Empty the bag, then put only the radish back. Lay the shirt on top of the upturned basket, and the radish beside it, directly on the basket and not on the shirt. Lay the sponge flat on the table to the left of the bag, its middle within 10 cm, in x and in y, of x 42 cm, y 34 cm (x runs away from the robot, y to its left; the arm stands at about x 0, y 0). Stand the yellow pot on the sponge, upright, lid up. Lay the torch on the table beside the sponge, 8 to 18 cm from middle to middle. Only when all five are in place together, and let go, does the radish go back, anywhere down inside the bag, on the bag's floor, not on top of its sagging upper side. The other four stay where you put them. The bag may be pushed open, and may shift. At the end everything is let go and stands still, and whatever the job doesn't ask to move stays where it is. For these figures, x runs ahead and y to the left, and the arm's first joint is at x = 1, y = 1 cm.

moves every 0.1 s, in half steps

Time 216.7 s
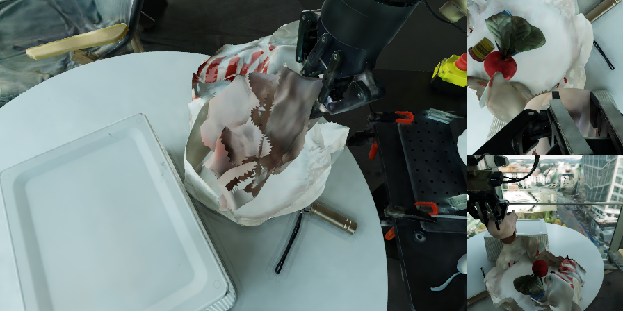C563 R527581311483598494537501407032e649477327

R385464377484468518490
R368490372484470518490
R357508371484470518490
R352516371485470520490
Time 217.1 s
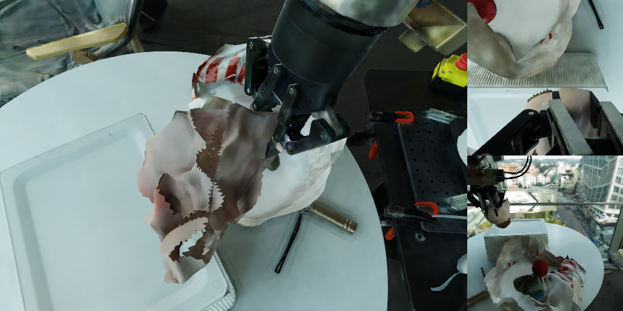C563 R509577293473595485548500412032e636477326

R359538380485470520490
R371556388485470520490
R400582414490478513490
R423600436493484508490
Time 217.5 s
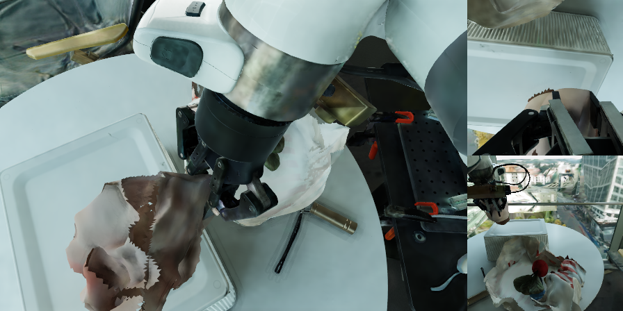C563 R493585280467592478557501418032e619480321

R449602459495490504490
R466596471494492502490
R481574482494494502490
R487554487495494504490
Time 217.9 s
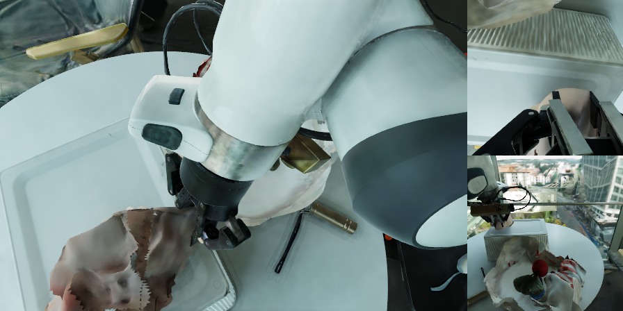C563 R488603275467591477559501419032e605485317

R492532491495494504490
R495518491497494503490
R496512495496496501490
R496510495496496501490
